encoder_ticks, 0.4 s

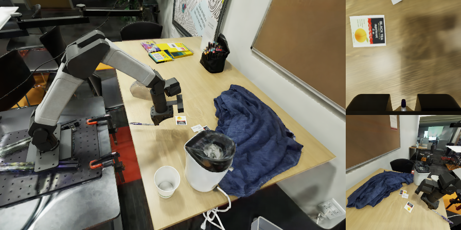R joints 4 131 89 -38 5 23, 420 29 51, 19 -7 -98, -35 -94 0, 6. Camera 252 -480 662, 31 62 -72, 92 -38 7
2088,3535,3065,1615,2102,2313,6

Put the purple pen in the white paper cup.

2048,3307,2935,1687,2200,2315,0
